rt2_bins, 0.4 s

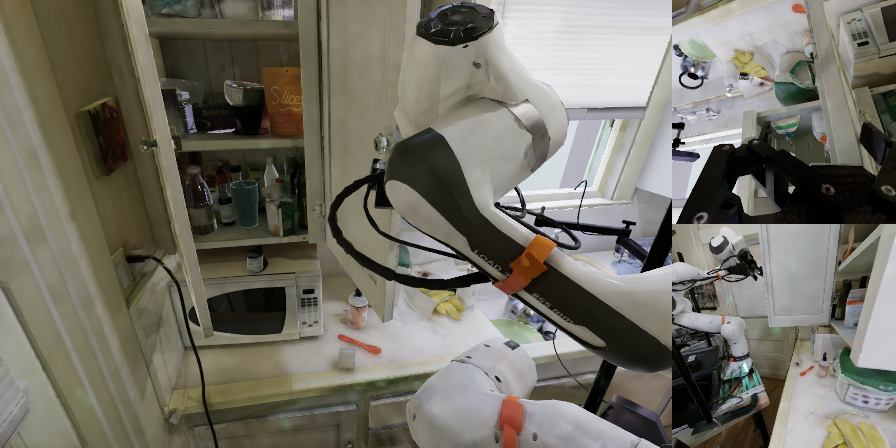R 194 -95 614, 36 -57 -74, 87 49 4, 88. Camera -63 431 824, 58 -71 -41, -77 -63 0

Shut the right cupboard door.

0 108 85 127 138 127 114 1
